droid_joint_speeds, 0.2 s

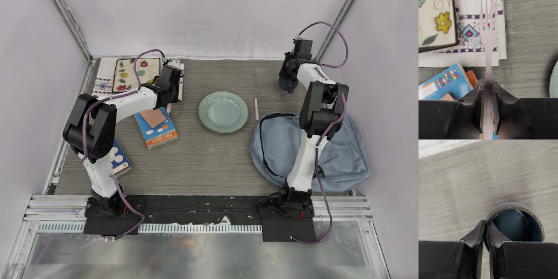R joints -6 123 96 -15 -2 10, 565 -358 95, 75 -5 -66, -20 -97 -15, 7. L joints -28 105 71 -9 -24 -13, 441 130 95, 77 3 -64, -5 -99 -10, 10. Camera -184 -14 863, 47 -2 -88, 0 -100 2

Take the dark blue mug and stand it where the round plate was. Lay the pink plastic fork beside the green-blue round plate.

[-0.23, 0.10, -0.02, 0.12, -0.01, -0.01, 1.00, -0.38, 0.08, 0.05, -0.11, -0.26, -0.26, 1.00]
